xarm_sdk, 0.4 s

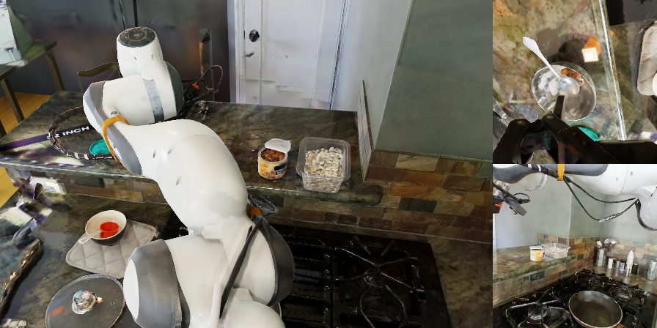R 735 389 322, 36 19 -91, -92 24 -32, 80. Camera -46 -3 882, 78 14 -61, 18 -98 0
arm.set_servo_cartesian([734.6, 388.8, 321.8, -160.9, 14.9, -99.5])
arm.set_gripper_position(777)

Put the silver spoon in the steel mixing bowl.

arm.set_servo_cartesian([737.1, 390.0, 320.2, -160.9, 14.9, -99.0])
arm.set_gripper_position(773)
